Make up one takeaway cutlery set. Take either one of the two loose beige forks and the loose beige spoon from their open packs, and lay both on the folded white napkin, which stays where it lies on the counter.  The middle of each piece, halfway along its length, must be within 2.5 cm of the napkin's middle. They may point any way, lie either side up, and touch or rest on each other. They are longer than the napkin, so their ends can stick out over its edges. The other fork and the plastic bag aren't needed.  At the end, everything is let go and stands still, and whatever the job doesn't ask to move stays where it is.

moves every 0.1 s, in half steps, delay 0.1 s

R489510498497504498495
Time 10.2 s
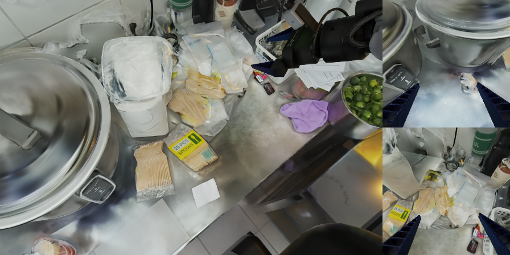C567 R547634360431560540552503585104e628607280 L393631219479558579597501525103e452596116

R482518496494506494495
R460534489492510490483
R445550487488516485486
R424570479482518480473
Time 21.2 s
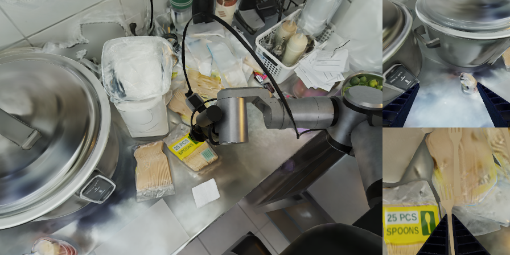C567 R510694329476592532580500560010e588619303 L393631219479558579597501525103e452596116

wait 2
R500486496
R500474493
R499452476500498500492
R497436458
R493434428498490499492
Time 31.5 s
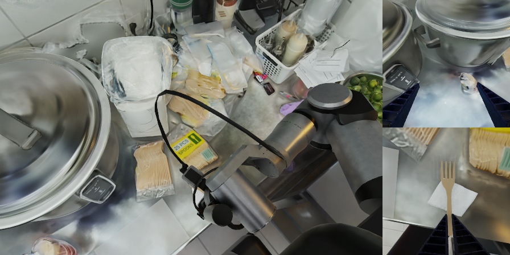C567 R515688272485598512563500578010e572619305 L393631219479558579597501525103e452596116

R498502492e485480509
R500500496e488476512
hold
hold
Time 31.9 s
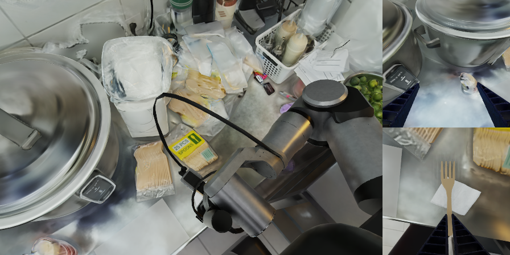C567 R515688270486598512563500578010e569616305 L393631219479558579597501525103e452596116

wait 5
R500506500
R499512502
R499512502
R500512500e495490504
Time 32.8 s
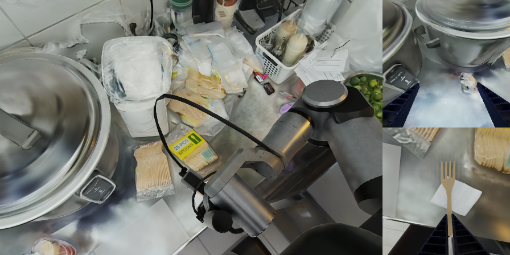C567 R515689270485598512563500578010e570617305 L393631219479558579597501525103e452596116

R498514499e492488505
R500510504
R500510504
R500512504
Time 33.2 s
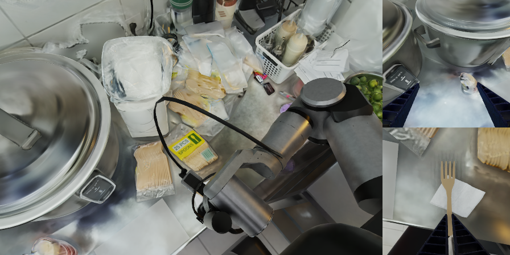C567 R515692270486598512563500578010e569615306 L393631219479558579597501525103e452596116

R501512503
R500508500
R500506500
R500506500500500500514
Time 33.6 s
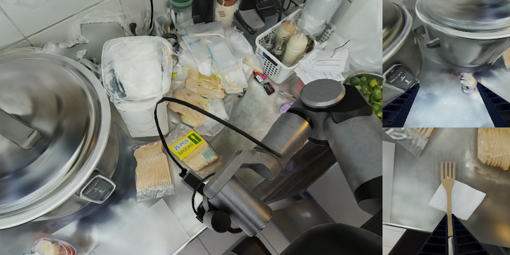C567 R515693270486598512563500578010e569616306 L393631219479558579597501525103e452596116

R499504502500502500509e496494502
R499502502500500500505e495492504
hold
hold
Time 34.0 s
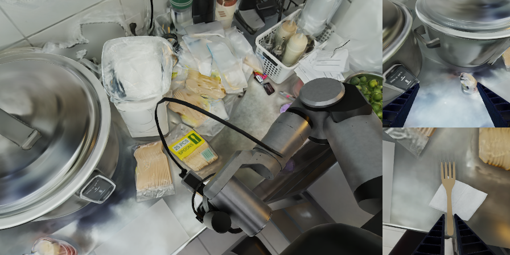C567 R514694270485598512563500577019e569615306 L393631219479558579597501525103e452596116

hold
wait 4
R501484503
R502468504
R501444529
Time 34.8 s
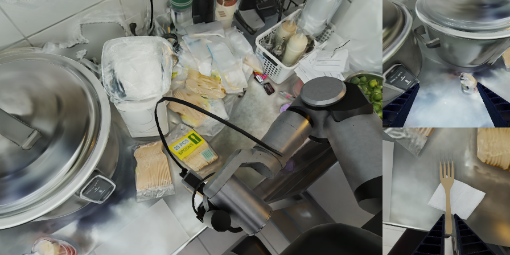C567 R515692270486598512563500578019e570613307 L393631219479558579597501525103e452596116

R503430549502498504500
R496428589505496508504
R495436615505492508500
R494452640506496509500
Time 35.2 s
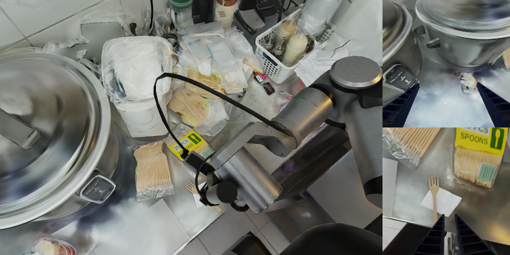C567 R516681280485598512561500579020e576604310 L393631219479558579597501525103e452596116

R493466641505496508500
R494480642505496508500
R493488644505496508500e533494492
R496498643506496506500e518508494
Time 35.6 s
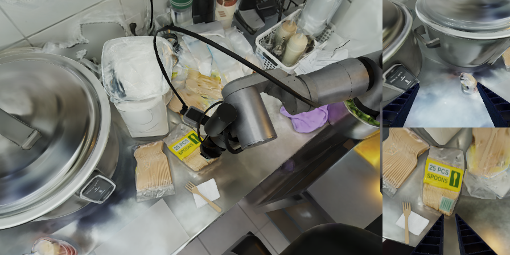C567 R514673312478596514555500584022e589593310 L393631219479558579597501525103e452596116

R493504644505498508500
R493512644503498507500
R492518643503496507500
R491524626504498505500
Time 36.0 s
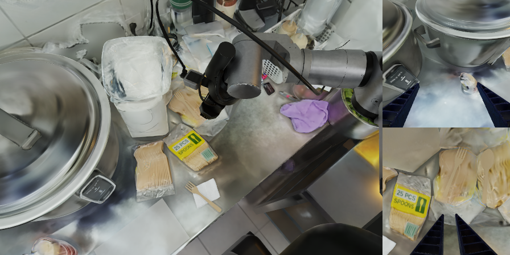C567 R513675341473595516550500587022e589595310 L393631219479558579597501525103e452596116

R492526612
R492526582
R495524565
R494518541
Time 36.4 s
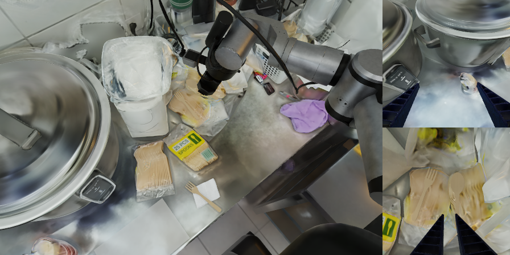C567 R512681361472594517549499587022e579600310 L393631219479558579597501525103e452596116

R494510525
R495504511
R495500504
R496498500
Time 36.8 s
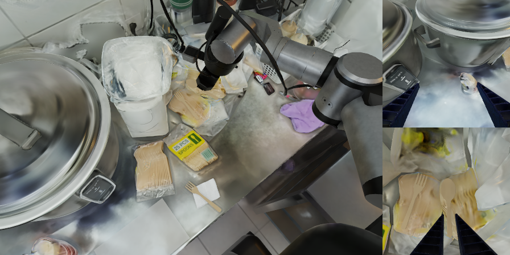C567 R512683365472594517550499587022e574602310 L393631219479558579597501525103e452596116

R496498500
R496498500
R496498500
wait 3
R500506500507500497500
R500510500514500492500
R503514495514498492500
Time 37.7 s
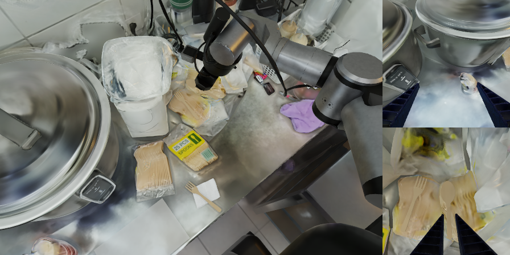C567 R511683366473594521550496586022e574602310 L393631219479558579597501525103e452596116

R503514495511498493500
R506516499510500492500
R501516498509498494500
R499514497505498496500
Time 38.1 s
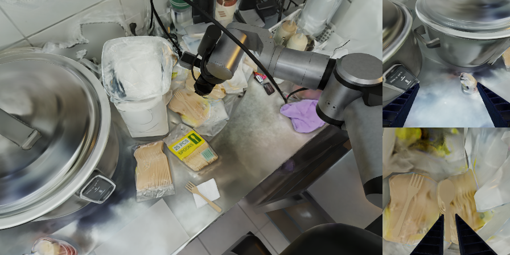C567 R511685366477593529549486586022e575602310 L393631219479558579597501525103e452596116

R502516497504500498500
R504516498
R503514495
R501510498
